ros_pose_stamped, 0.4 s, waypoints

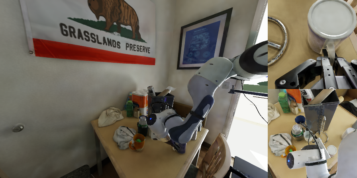R 465 17 50, -17 -63 -76, -97 26 0, 9. Camera 255 565 571, 77 -60 -21, -61 -79 2
pose: {position: {x: 0.4652, y: 0.0167, z: 0.0498}, orientation: {x: 0.570, y: -0.746, z: 0.210, w: 0.274}}
gripper: {position: 0.0094}

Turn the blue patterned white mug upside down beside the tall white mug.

pose: {position: {x: 0.4660, y: 0.0231, z: 0.0645}, orientation: {x: 0.572, y: -0.749, z: 0.204, w: 0.265}}
gripper: {position: 0.0497}
